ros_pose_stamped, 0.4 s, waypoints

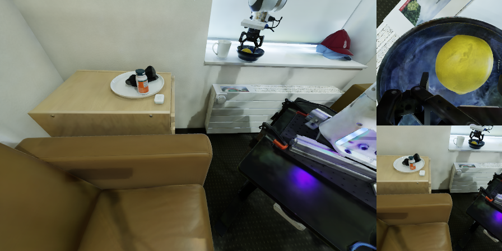R 601 -424 52, 0 0 -100, 99 11 0, 88. Camera 157 572 353, 47 -50 -72, -69 -73 5
pose: {position: {x: 0.6008, y: -0.4236, z: 0.0522}, orientation: {x: -0.666, y: -0.746, z: -0.001, w: 0.002}}
gripper: {position: 0.0882}

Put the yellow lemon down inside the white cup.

pose: {position: {x: 0.6002, y: -0.4245, z: 0.0521}, orientation: {x: -0.667, y: -0.745, z: 0.003, w: 0.002}}
gripper: {position: 0.0840}
